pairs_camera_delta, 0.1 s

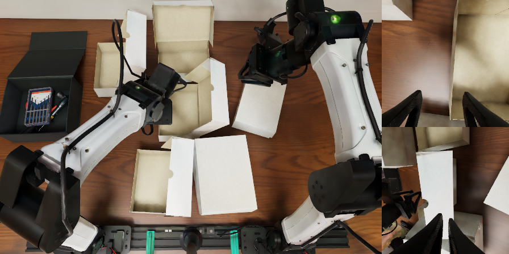R 130 -125 625, -55 14 83, 84 17 52, 4. L -109 -35 742, -6 5 100, 100 -1 6, 44. Camera 790, 3 -33 -94

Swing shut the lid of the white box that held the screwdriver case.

R: position x=-1 y=+0 z=-4 rotation rx=+0.7 ry=-0.2 rz=-0.3 grip=-1 | L: position x=+7 y=-9 z=-7 rotation rx=+2.3 ry=+1.0 rz=-0.2
